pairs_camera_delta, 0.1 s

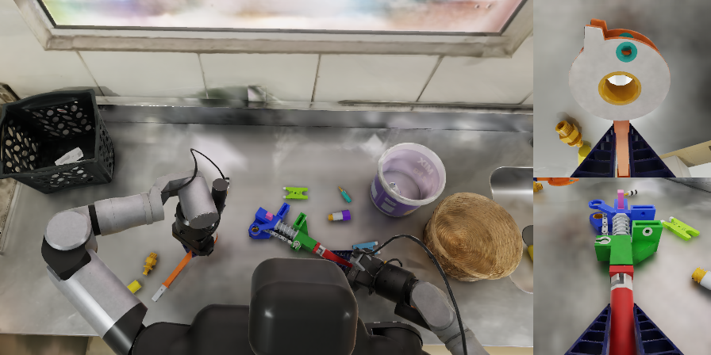R 183 224 1164, -77 -27 57, 53 -77 35, 24. L -206 207 1124, -15 56 82, 82 54 -21, 14. Camera 1181, 1 -40 -92

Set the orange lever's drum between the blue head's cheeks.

R: position x=+0 y=+0 z=+0 rotation rx=-0.1 ry=+0.1 rz=+0.0 grip=-24 | L: position x=+54 y=+16 z=+4 rotation rx=+0.2 ry=-3.8 rz=-9.8 grip=-14
